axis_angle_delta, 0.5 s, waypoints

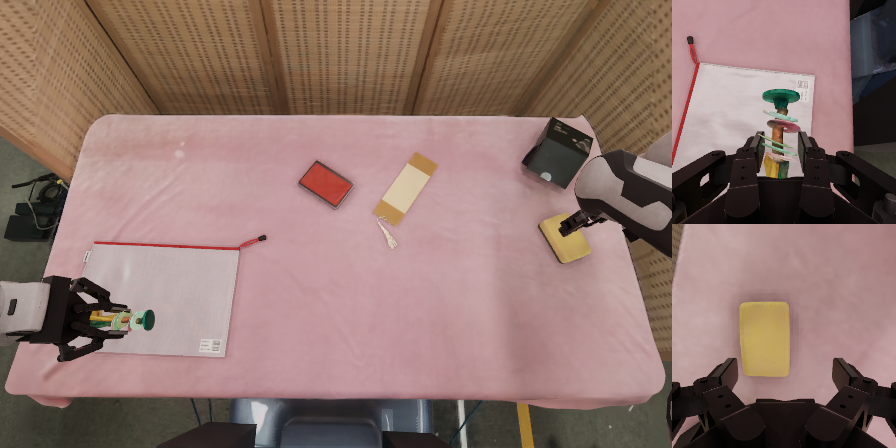R 542 -544 125, -4 -3 -100, -38 92 -1, 85. L 294 365 168, 5 -46 -88, -99 -11 0, 31. Camera 237 -19 870, 35 0 -94, 4 -100 2

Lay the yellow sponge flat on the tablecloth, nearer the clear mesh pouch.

right position: 2.4 -2.7 -3.1; rotation: 0.61 -0.79 -0.11 2.5
left position: 0.0 0.0 0.0; gripper: 3.1
